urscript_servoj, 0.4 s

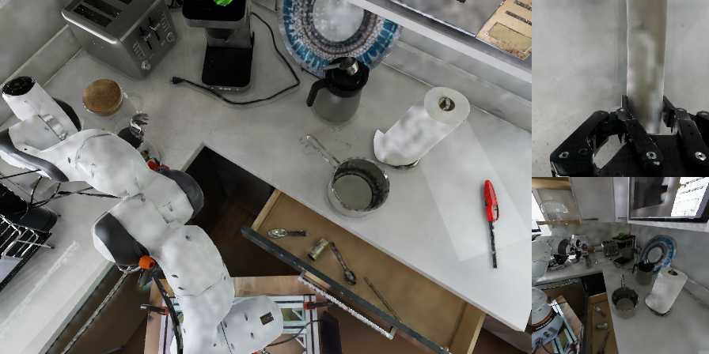R joints 22 42 30 -78 -10 117 94, 499 541 43, -13 16 -98, 71 71 2, 42. Camera 85 -85 1015, 34 0 -94, -1 -100 0
servoj([0.3814, 0.7288, 0.5319, -1.3555, -0.1692, 2.0403, 1.6348])
rq_move(134)

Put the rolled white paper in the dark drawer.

servoj([0.3830, 0.7302, 0.5334, -1.3458, -0.1617, 2.0097, 1.6405])
